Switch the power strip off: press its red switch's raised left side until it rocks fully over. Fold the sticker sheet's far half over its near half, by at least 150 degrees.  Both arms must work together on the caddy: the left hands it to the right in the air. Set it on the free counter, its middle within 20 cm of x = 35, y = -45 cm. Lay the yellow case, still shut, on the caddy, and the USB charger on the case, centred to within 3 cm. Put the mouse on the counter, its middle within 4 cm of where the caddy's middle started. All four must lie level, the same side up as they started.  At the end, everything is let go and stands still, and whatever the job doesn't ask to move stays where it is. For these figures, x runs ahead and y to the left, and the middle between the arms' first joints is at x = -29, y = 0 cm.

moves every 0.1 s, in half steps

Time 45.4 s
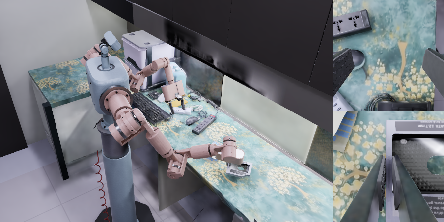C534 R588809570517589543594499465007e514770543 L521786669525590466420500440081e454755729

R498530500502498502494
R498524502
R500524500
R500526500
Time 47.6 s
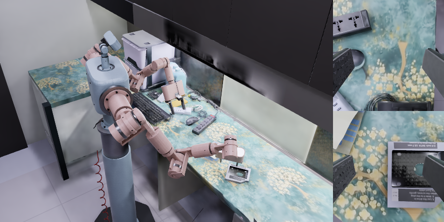C534 R588805571516588545594500466082e516768543 L521786669525590466420500440081e454755729

hold
hold
L508504515502490500500e496504500
L528510559502466504500e490512501
L543518618501434508500e482520502
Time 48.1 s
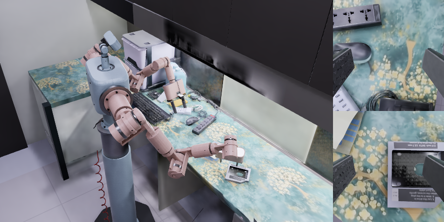C534 R588805571516588545594500466082e516768543 L525787678529591471432498426081e453756729

L543534670501406510500e473530503
L523546704500392514500e468534500
L489558722502384518500e466534500
L456560710504388517500e466532498
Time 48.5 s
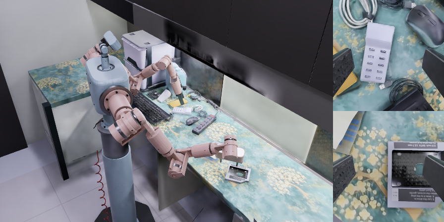C534 R588805571516588545594500466082e516768543 L528797721532595498508495400081e447762729

L431558683504398517500e466532496
L428548639502420514500e474524497
L449530581501452508500e484514498
L478512532502482504500e492506499
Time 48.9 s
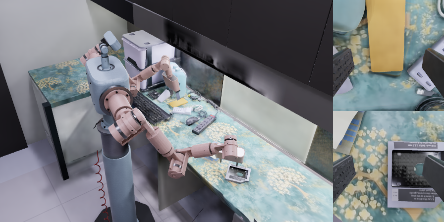C534 R588805571516588545594500466082e516768543 L517805745522597512553498415081e443766729

L495504506
L500500500
hold
hold
L500512502
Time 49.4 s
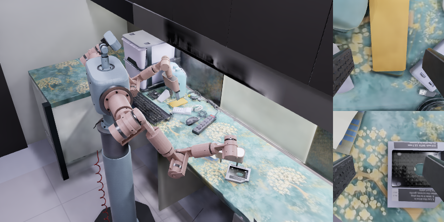C534 R588805571516588545594500466082e516768543 L517806746521597513555499416081e442767729

L502522502
L504524500
L502524500
L502522500
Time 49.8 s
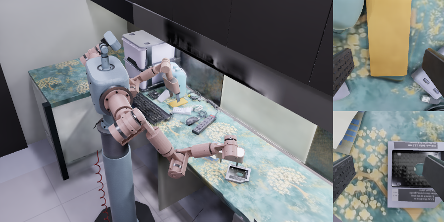C534 R588805571516588545594500466082e516768543 L517810746521597513555499416081e441768729

L502520502500498500500
L502516502
L502514500
L502514500
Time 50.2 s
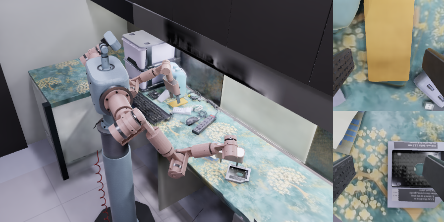C534 R588805571516588545594500466082e516768543 L518813746521597513555499417081e440769728

L500514500
L500512500
L500506500
L500504500
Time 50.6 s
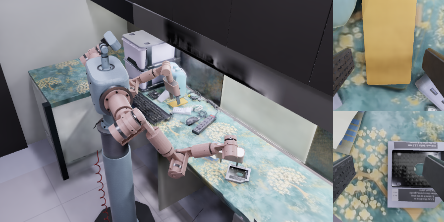C534 R588805571516588545594500466082e516768543 L518816746521597513555499417081e439769728

L500508500
L500508500
L500508500
L500508500
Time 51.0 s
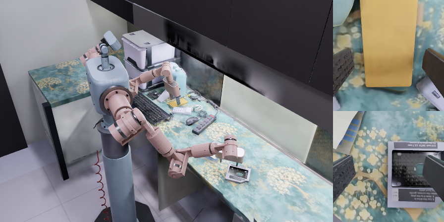C534 R588805571516588545594500466082e516768543 L518817747521597513555499417081e439770728

L500506500e493502509
L500506500e493502509
L500506502
L500504500
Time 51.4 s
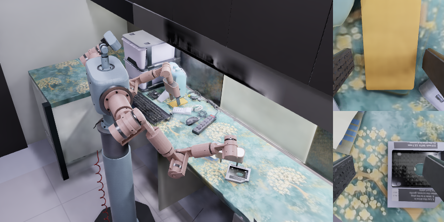C534 R588805571516588545594500466082e516768543 L518818747521597513556499417081e438770729

L498504500
L500506500
L500506500
L500506500
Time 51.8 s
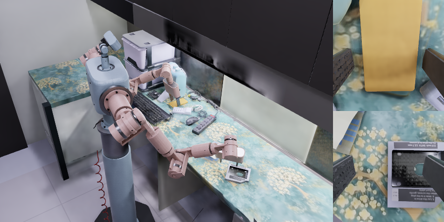C534 R588805571516588545594500466082e516768543 L518819747521597513555499417081e438770729

L500506500
L500504500
L500504500
hold
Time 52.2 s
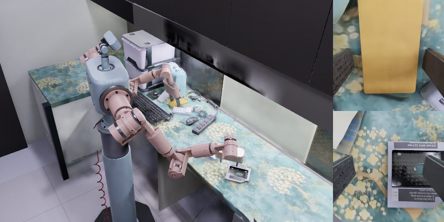C534 R588805571516588545594500466082e516768543 L518820747521597513555499417081e438770729

hold
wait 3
L498504496
L500506496
L500504496500500498473
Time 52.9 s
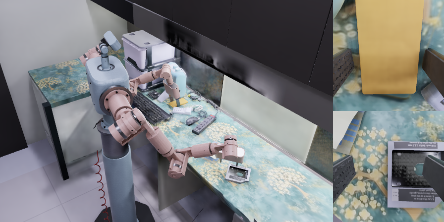C534 R588805571516588545594500466082e516768543 L518821747521597513555499417073e437771729

L500500498500500498473
L498500500500500500489
L500500500500500500490
L500500500500500500490
L500500500500500500490
L502480496500506500490
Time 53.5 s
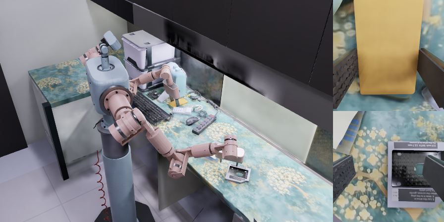C534 R588805571516588545594500466082e516768543 L518821746521597513555499416065e437771729

L503460492500510500490
L508446485500514500490
L511438477500518498490
L516428468500522498490
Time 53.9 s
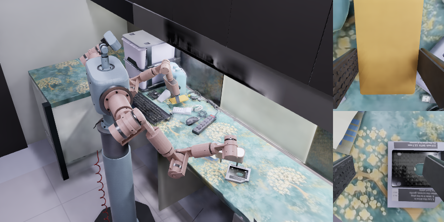C534 R588805571516588545594500466082e516768543 L519810743523597511545500411065e441768730

L519418460500524500490
L515448475500514500490
L507482493
hold
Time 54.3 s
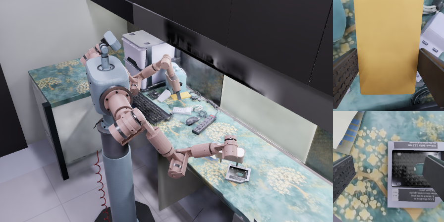C534 R588805571516588545594500466082e516768543 L521801739524597509538499407065e446763730

hold
L508498483500510498490e502498498
L532490431498536498490e515488496
L553482367498568498490e533472490
L557474315500592496490e546460483
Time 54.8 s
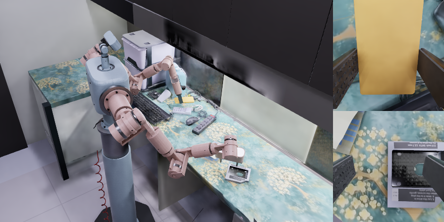C534 R588805571516588545594500466082e516768543 L528799719526596500502499400065e450760729

L540472283500606496490e553450478
L509478276500610498490e555444476
L480486299502602500490e549444473
L461494329504588502490e543448473
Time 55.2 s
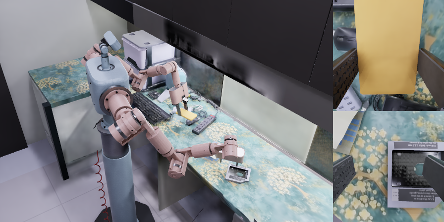C534 R588805571516588545594500466082e516768543 L528796675519596482431500428065e460750724

L457500376504566502490e533458478
L469502432502540502490e517474488
L489500475500516500490e509488495
L499500494
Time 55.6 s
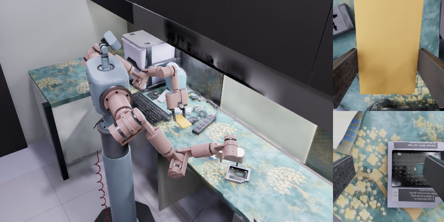C534 R588805571516588545594500466082e516768543 L522796661513597478415500448065e464745722

hold
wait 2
R499496512500496498500e500500502
R495488544504488496500e501496506
R490474587507478495500e505492513
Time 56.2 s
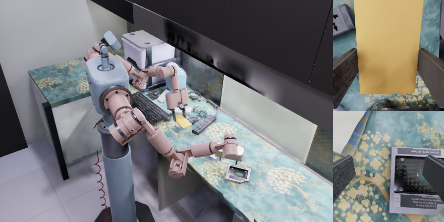C534 R587804576514587547596500472082e516768544 L522796661513597478415500448065e464745722

R480462629511468493500e506486519
R460454657513460491500e506484523
R437452668513454493500e505482525
R413452669513450495500e507480525
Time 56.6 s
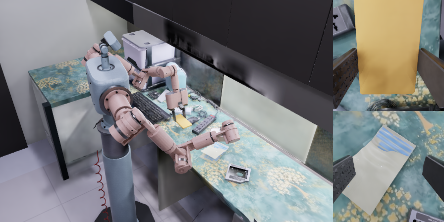C534 R577795609502582557600496501082e517764548 L522796661513597478415500448065e464745722

R393456661512450497500e507478525
R377464645510452501500e506480523
R370474622508454503500e508478521
R370482596506458505500e506480517
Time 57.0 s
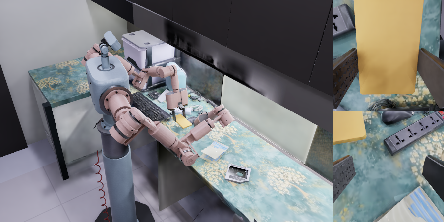C534 R551788637481578560594496535082e519760553 L522796661513597478415500448065e464745722

R379490575501464506500e508480515
R397496553499470506500e507482513
R424498532500478504500e505486511
R458500515500488502500e503492506
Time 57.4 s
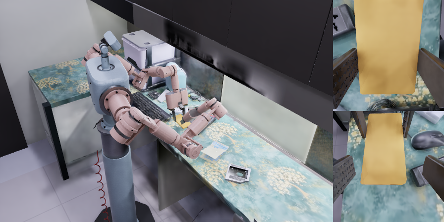C534 R532787647467576555586500552082e520758555 L522796661513597478415500448065e464745722

R483500506e502496502
R496500502
hold
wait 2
R498514504e494506501
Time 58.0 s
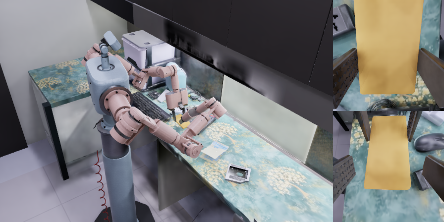C534 R531787648466576555585500553082e519758555 L522796661513597478415500448065e464745722

R491540511500504500500e482520498
R489546513e478524496
R491528505e488514499
R496508500
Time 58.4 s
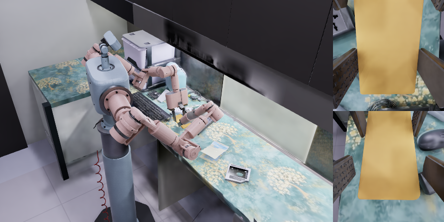C534 R529794649467576556586500551082e517761554 L522796661513597478415500448065e464745722

hold
hold
hold
R500500500500502500473
R500500500500502500473
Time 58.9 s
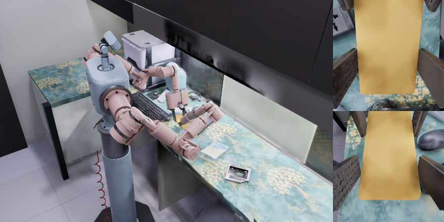C534 R529794649467576556586500551068e517761554 L522796661513597478415500448065e464745722

R500500500500500500488
R500500500500500500488
R500500500500500500488
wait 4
L500500500500500500517
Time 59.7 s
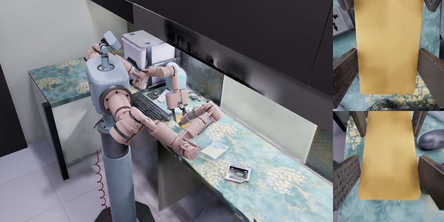C534 R529794649467576556586500551067e517761554 L522796661513597478415500448069e464745722

L500500500502500502517
L500500500500500500508
hold
hold
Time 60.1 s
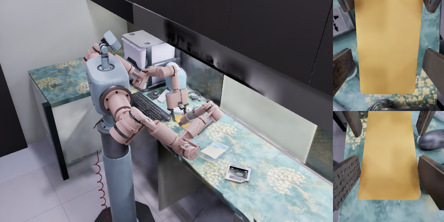C534 R529794649467576556586500551067e517761554 L522796661513597478415500448081e464744722

hold
L495482509
L490464517
L490456521
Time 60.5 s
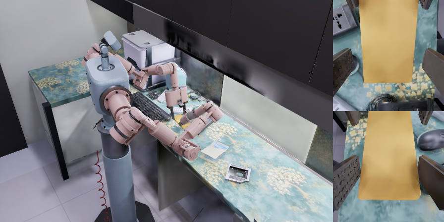C534 R529794649467576556586500551067e517761554 L521791663513597479414500448081e464743723

L490454521
L495474511e502494500
L500492504e501502494
hold
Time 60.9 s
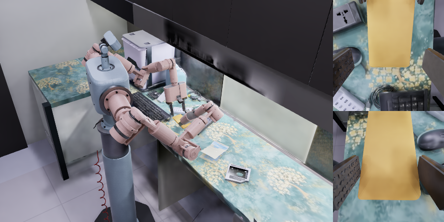C534 R529794649467576556586500551067e517761554 L520787666513597479415500447081e464742725

hold
hold
R508500497500502502490e502498500
R534500486500510502490e503502492
R564500467502518502490e502508480
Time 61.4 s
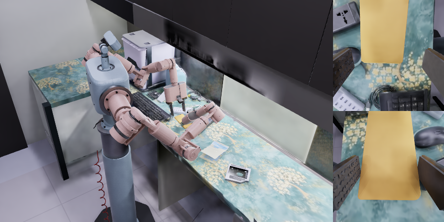C534 R534794648469575558588501547067e517761553 L520787666513597479415500448081e464742725

R595504442504524502490e503512470
R616510420504532502490e504516460
R633514394502540502490e505518452
R639518369502542502490e506516446
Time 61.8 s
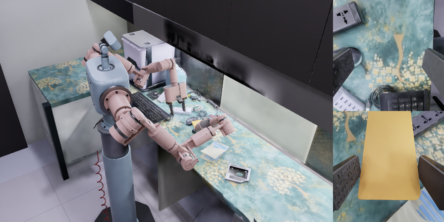C534 R559795630483574565597501524067e518764545 L520787666513597479415500448081e464742725

R638520346500544502490e506514442
R632520328498546502490e507514438
R619520314498546502490e505512436
R602518310498544500490e503510438
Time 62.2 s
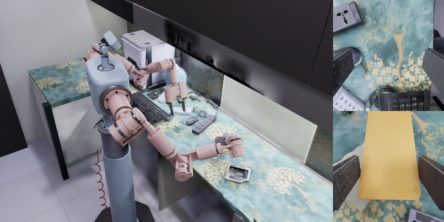C534 R585799594504574567600502492067e519767533 L520787666513597479415500448081e464742725

R581514316496540500490e500508442
R564510328496536500490e502504446
R544506358496528498490e499504454
R528504394496522498490e500502466
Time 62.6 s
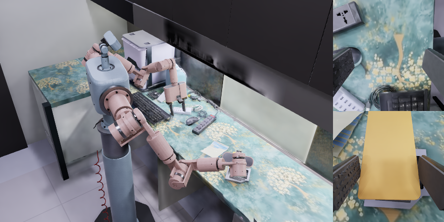C534 R597801562520576562595501468067e519768523 L520787666513597479415500448081e464742725

R515502435498514500490e500500480
R505500474e501498492
R501500494
hold
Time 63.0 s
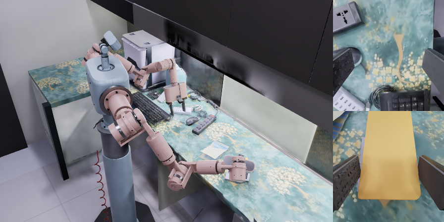C534 R599801556523576561593500465067e519769521 L520787666513597479415500448081e464742725

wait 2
R500512500
R500524500
R500528502
R500530500
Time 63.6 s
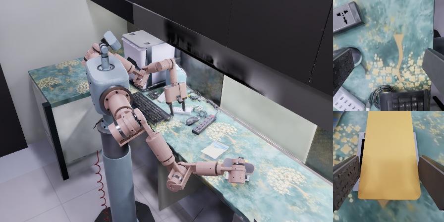C534 R599806555523576560594500465067e518770521 L520787666513597479415500448081e464742725

R498530500
R498524500
R500524502
R500528502498498500490
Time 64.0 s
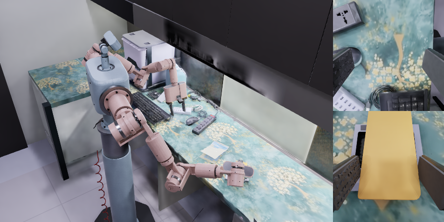C534 R599811555523576560594500465067e516771521 L520787666513597479415500448081e464742725

R498518502
R498516500
R500520500
R500518502
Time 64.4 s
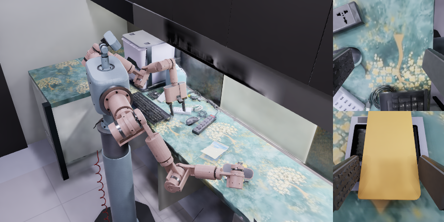C534 R599815555523577560594499465067e515772521 L520787666513597479415500448081e464742725

R500514502
R498508500500500500515
R498502500500500500515
R500500500500500500507
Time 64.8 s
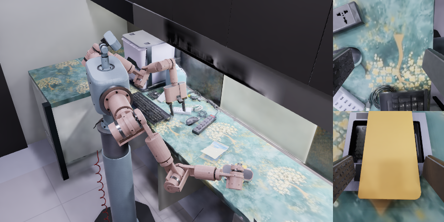C534 R599816555523577560594500465081e515772521 L520787666513597479415500448081e464742725

hold
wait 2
R500482500
R500464500
R500438500
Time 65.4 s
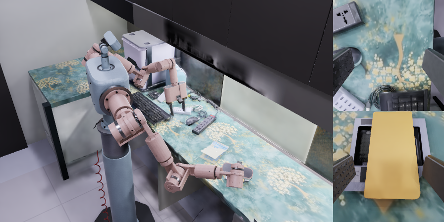C534 R598812556522577560594500466081e516771521 L520787666513597479415500448081e464742725

R502420500
R504450498
R502486498
hold
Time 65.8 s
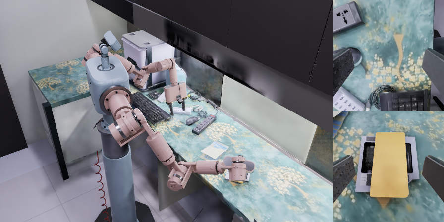C534 R599802556523576560594499466081e519769521 L520787666513597479415500448081e463743725

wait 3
L509512527500486502500e491510511
L527540604498450502500e463540542
L531570693496412502500e427570574
L512590753500396502500e404578588
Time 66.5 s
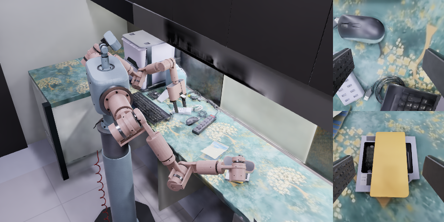C534 R599802556523576560594499466081e519769521 L525796692521596484446498416081e455750733

L486584750504406502500e403566578
L476558682506436501500e428542554
L485524579504474500500e467516524
L494506515
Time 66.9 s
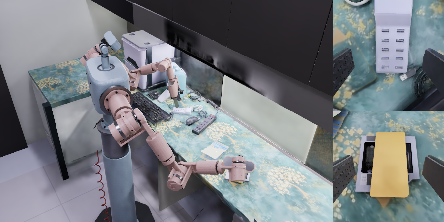C534 R599802556523576560594499466081e519769521 L522806724524597496482501402081e443759744

hold
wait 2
L502510496498500500491
L505522494498502500491
L503524494
